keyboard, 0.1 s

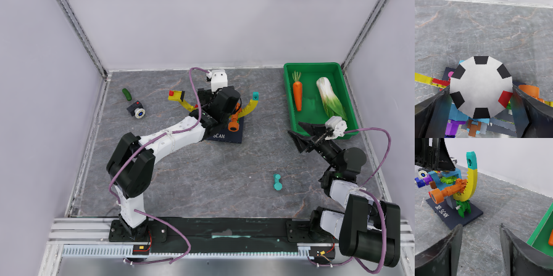R 263 748 441, -63 -15 76, 77 0 64, 45. L -1 768 574, -6 40 91, 100 -2 8, 70. Camera 948, -4 88 48, 100 4 0

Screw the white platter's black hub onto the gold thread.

R> x1 L> r1 x1
